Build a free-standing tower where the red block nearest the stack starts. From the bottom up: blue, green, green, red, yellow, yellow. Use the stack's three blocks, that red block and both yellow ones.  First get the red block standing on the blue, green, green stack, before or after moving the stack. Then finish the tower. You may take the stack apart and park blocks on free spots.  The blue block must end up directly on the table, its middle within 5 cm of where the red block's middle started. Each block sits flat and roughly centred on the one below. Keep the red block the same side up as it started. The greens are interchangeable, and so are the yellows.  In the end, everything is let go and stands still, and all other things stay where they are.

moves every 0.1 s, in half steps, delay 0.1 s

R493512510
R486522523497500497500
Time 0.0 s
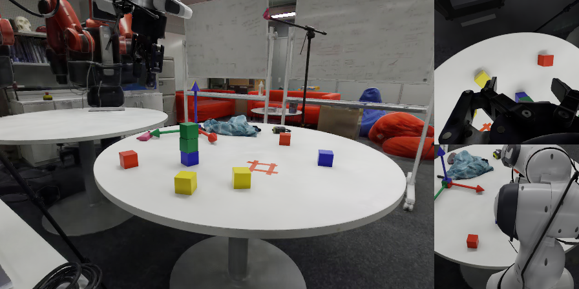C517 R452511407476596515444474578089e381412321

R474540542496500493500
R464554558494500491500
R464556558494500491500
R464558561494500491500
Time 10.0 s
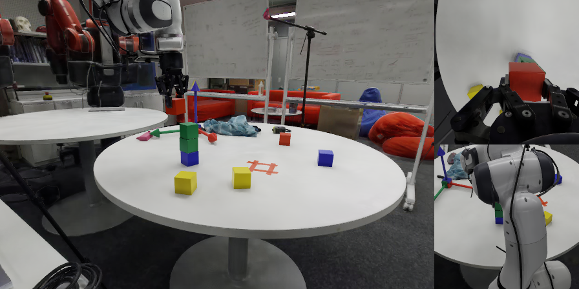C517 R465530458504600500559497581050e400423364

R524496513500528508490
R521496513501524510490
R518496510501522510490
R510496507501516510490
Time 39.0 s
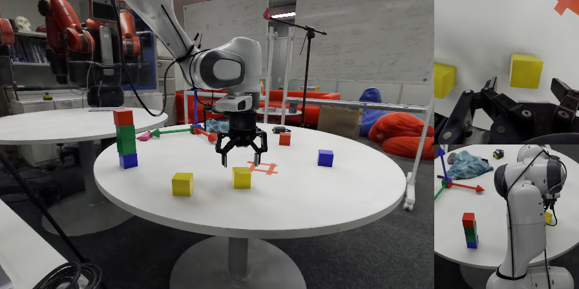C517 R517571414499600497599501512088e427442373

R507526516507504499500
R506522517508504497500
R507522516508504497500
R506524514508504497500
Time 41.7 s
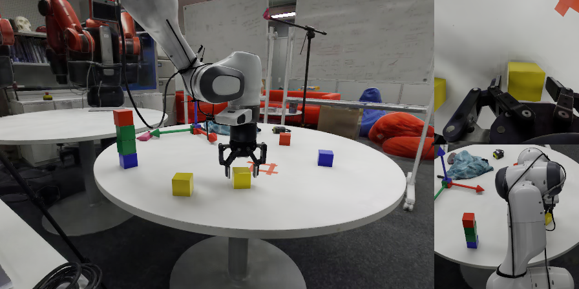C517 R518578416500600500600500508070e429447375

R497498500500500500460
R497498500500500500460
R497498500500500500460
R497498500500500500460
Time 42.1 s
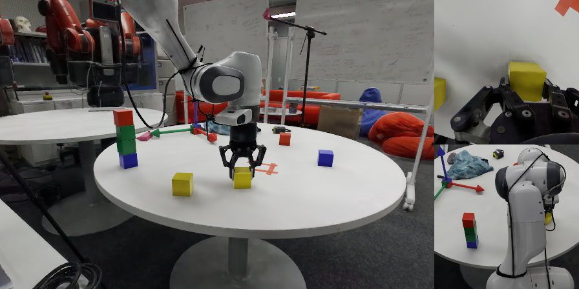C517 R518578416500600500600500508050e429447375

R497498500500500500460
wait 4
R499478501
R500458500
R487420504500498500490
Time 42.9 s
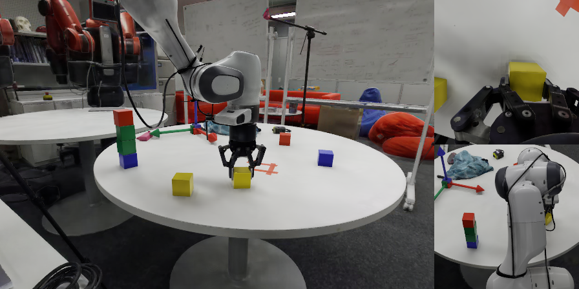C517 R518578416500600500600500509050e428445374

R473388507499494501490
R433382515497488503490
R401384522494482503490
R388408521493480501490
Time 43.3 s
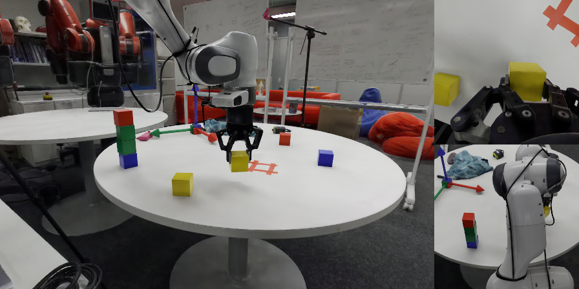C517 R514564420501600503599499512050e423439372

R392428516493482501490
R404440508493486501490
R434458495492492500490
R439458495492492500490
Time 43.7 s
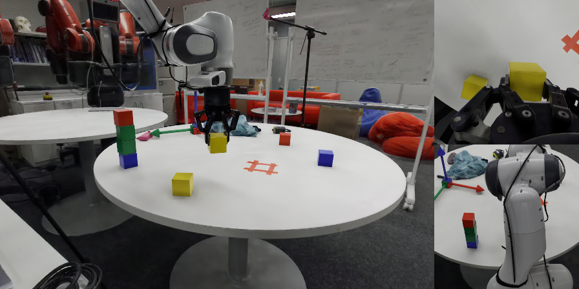C517 R497553427500600503597499524050e412429367

R439454498492492500490
R432448505492490500490
R445454504493494499490
R442452507493492499490
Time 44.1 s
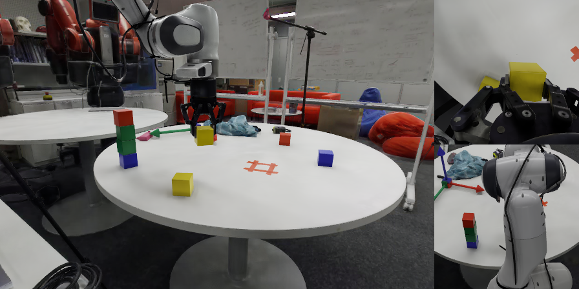C517 R488548430500600503596499529050e408425363

R439450507493492499490
R433446510493490499490
R446454505493494499490
R443452508493492499490
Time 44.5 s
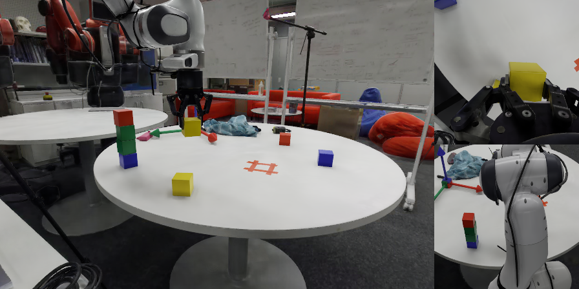C517 R478543433500600503594499535050e403421359

R441452508493492499490
R435448514493490499490
R449454508493494499490
R448454510494494497490
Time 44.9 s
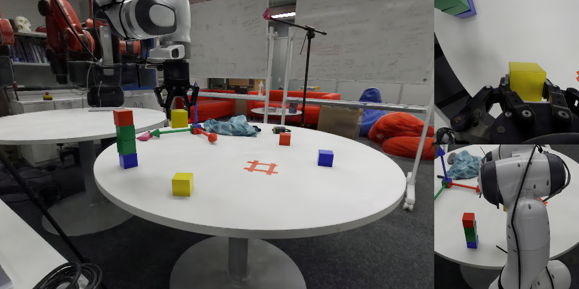C517 R468537437499600503591500541050e399418355

R445454510494492497490
R436452512493490496490
R449458508493494496490
R446458511493494496490
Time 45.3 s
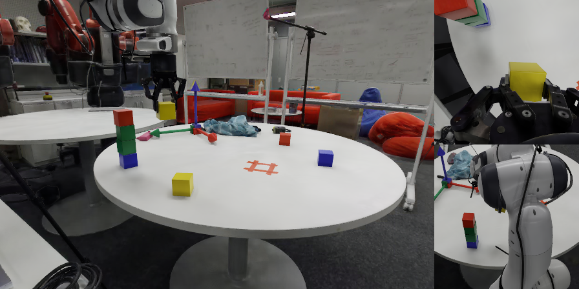C517 R458531441498600503588500547050e395416351

R445460512493492496490
R438458517493490496490
R452464511493494496490
R449464514493494496490
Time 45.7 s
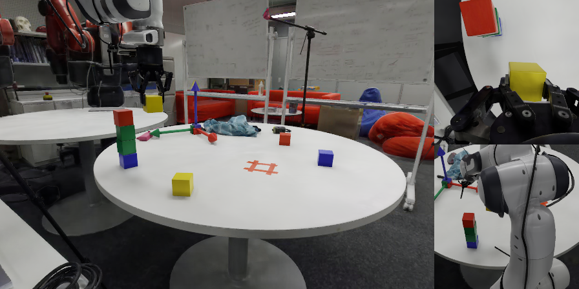C517 R447527445498600503585500553050e392415348

R446466514493492496490
R438464519494492494490
R452470514494494494490
R453472515494494494490
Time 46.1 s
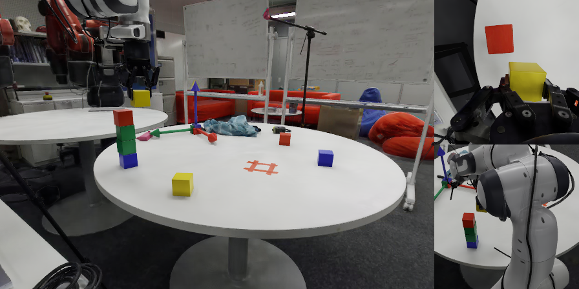C517 R436523449498600502581500559050e390414346

R459476513494496494490
R462478513494496494490
R466480511494496494490
R475482508494498494490
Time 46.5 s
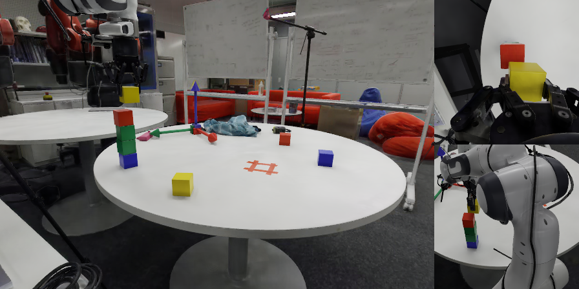C517 R427521452498600503578500563050e388414345

R490484504494500494490
R497488503494502494490
R500492503493502493490
R500494503493502493490
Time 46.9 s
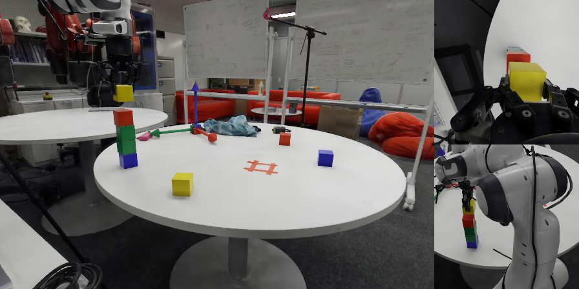C517 R422520453498600503576500565050e387414344

R499496504494502494490
R499498504494502494490
R499500504494504494490
R501500504494504494490
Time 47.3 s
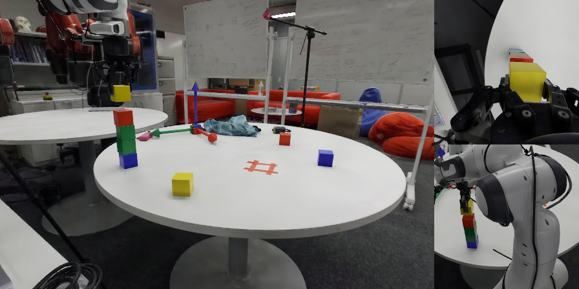C517 R419520454498600502574500567050e387414345

R507500504494504494490
R513498504494504494490
R517498503494506494490
R517498503494506494490
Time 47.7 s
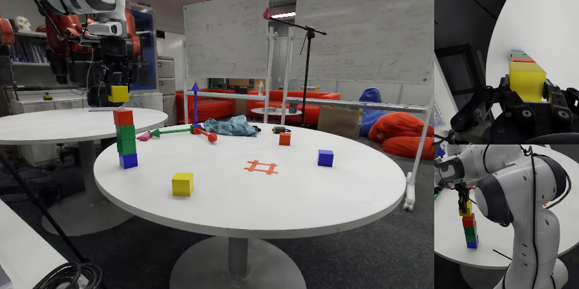C517 R418520454498600502574500567050e387414345

R517498503494506494490
R516498504496504496490
R513496507
R510496507
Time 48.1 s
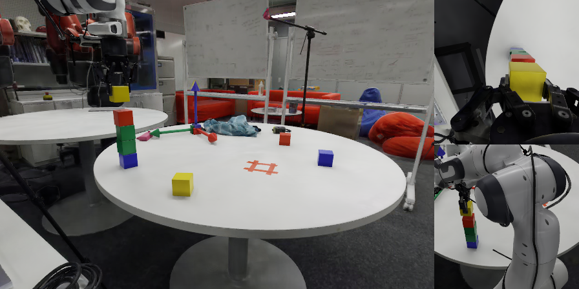C517 R419520453500600501575500566050e387414345

R506498506
R504500504
hold
hold
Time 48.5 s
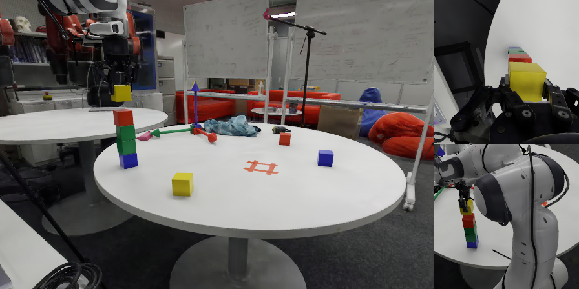C517 R420520454500600500576500565050e387414346

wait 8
R500508497
R500518497
R499526496
R500532497
R500532500500502500490
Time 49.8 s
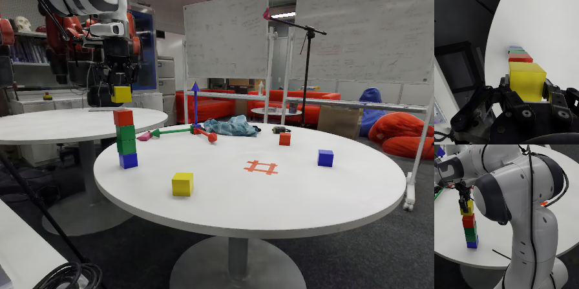C517 R420521454500600499576501565050e387414347

R500528503
R500526506
R501526507
R501528507506502500490
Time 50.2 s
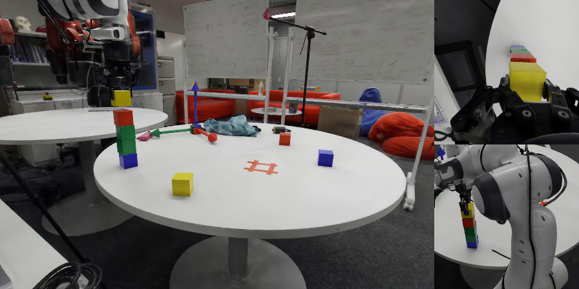C517 R420524453500600497576502565050e388415348

R500524506506502500490
R500520506506502500490
R500514506
R500510506
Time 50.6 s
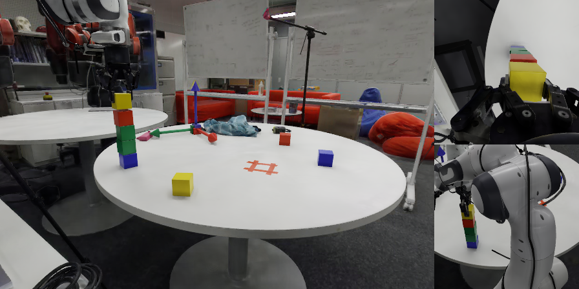C517 R420526453500600497576502565050e388415349

R500508506
R500508506
R497508503
R499506501
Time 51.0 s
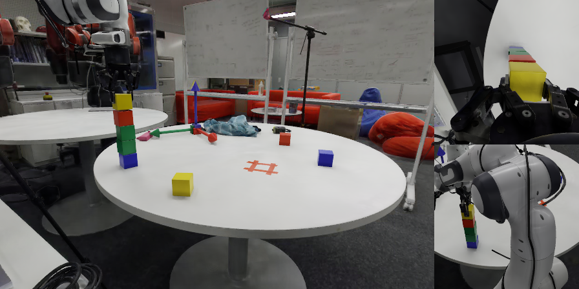C517 R420527454500600499576501565050e388415349

R497504500
hold
hold
hold
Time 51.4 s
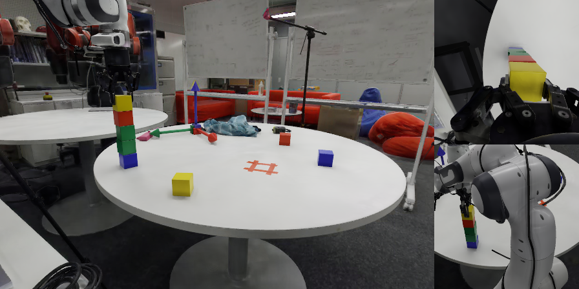C517 R420528454500600500576500565050e388415349

hold
hold
hold
R500498500500500500528
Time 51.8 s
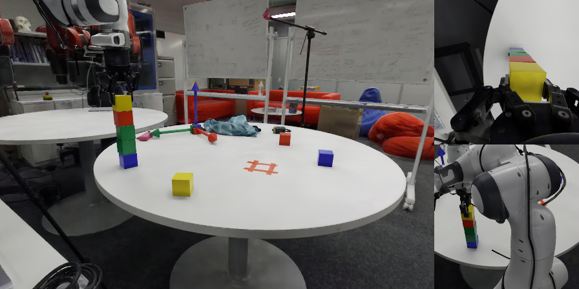C517 R420528454500600500576500564050e388415349

R500498500500500500528
R500498500500500500528
R500498500500500500521
R500498500500500500512
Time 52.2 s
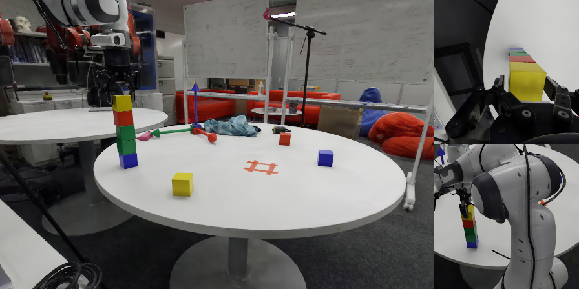C517 R420528454500600500576500564071e388415349

hold
hold
hold
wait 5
R500482500500500500510
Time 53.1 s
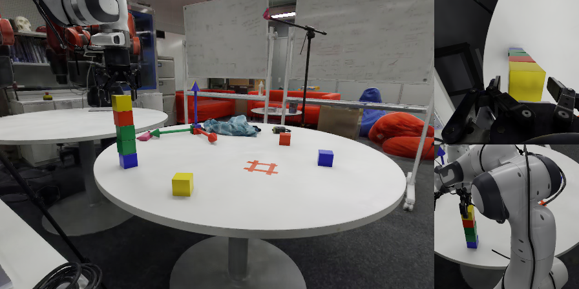C517 R420528454500600500576500564078e388415349

R500464500500500500510
R503434497499500499507
R501410493
R517424480497492500500
